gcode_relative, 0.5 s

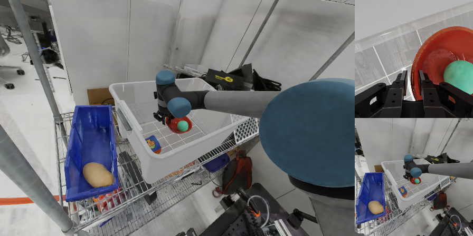R 808 -8 64, 5 -29 -96, -30 -92 26, 17. Camera 370 371 571, 55 -56 -62, -53 -81 26

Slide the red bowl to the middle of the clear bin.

G91 G1 X-0.3 Y-1.8 Z-5.8 A0.2 B0.2 C0.0 S0.0
